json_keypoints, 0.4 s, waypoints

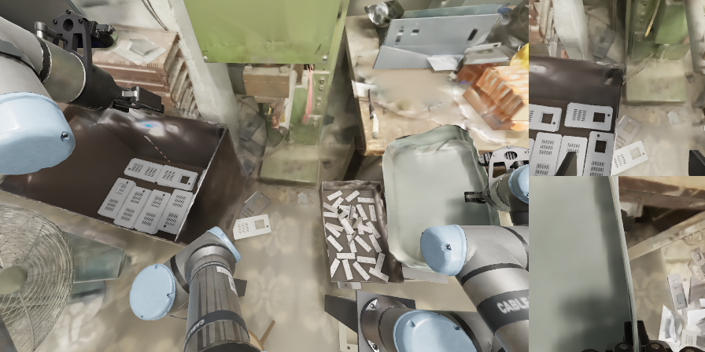R 348 -526 184, 30 -47 -83, -8 -88 47, 6. L 373 352 430, 49 0 -87, 0 -100 0, 88. Camera 64 -9 760, 44 15 -88, 15 -98 -9
{"right": {"points": [312.5, -469.6, 284.2, 349.0, -514.1, 178.1, 346.9, -537.4, 190.5]}, "left": {"points": [313.7, 352.4, 534.5, 372.8, 298.5, 430.2, 372.4, 406.1, 429.8]}}

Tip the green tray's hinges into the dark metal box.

{"right": {"points": [321.4, -644.9, 193.8, 346.0, -629.6, 76.9, 348.9, -649.4, 76.6]}}
